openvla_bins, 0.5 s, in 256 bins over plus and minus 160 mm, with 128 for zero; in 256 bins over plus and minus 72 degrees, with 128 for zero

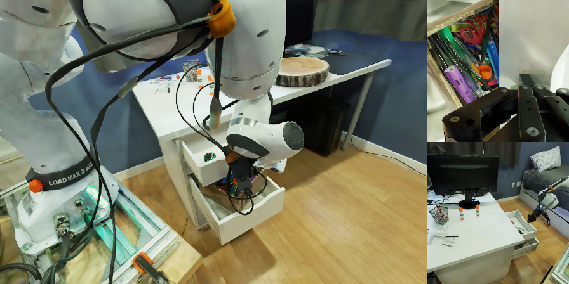R 90 84 793, -27 28 92, -40 -90 16, 0. Camera 438, -9 -81 -58

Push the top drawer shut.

93 94 184 141 124 133 0
